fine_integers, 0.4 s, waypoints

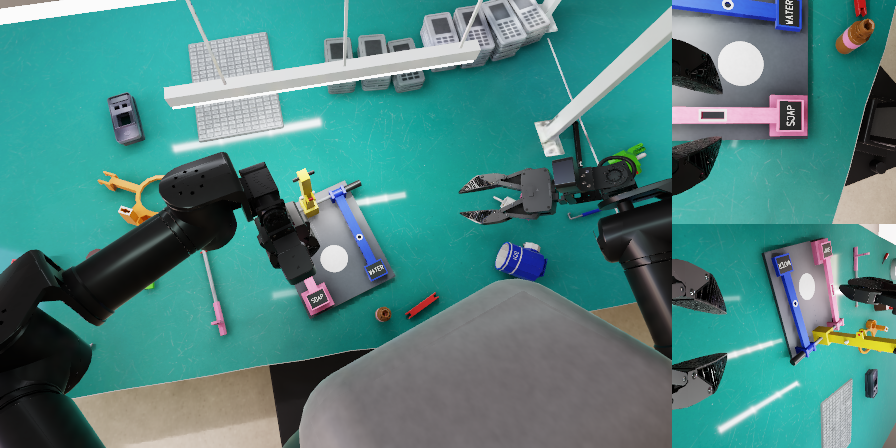R 364 -263 114, 24 77 -60, 97 -20 12, 40. L 327 97 75, -26 -8 -96, -24 97 -1, 43. Camera 168 51 861, 27 -6 -96, -21 -98 0
36447,-26288,11360,-18523,-16020,-10409,4001,32742,9741,7543,3399,-28549,671,4312

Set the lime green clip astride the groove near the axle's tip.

33541,-26488,14960,-17551,-14867,-9715,3992,32745,9743,7544,3410,-28532,655,4428
